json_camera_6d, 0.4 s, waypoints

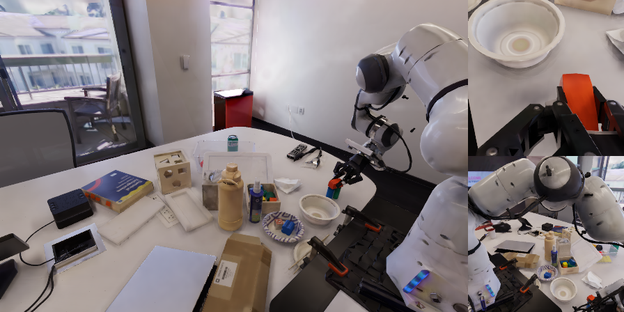R 447 119 1002, -73 68 5, -36 -45 82, 29. Camera 655, 2 -88 -47
{"arm": {"position": [0.447, 0.119, 1.002], "rotation": [-0.579, -0.581, -0.572, -0.358, -0.449, 0.819], "gripper": 0.029}}

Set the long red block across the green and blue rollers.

{"arm": {"position": [0.444, 0.124, 1.007], "rotation": [-0.595, -0.577, -0.560, -0.342, -0.449, 0.826], "gripper": 0.006}}
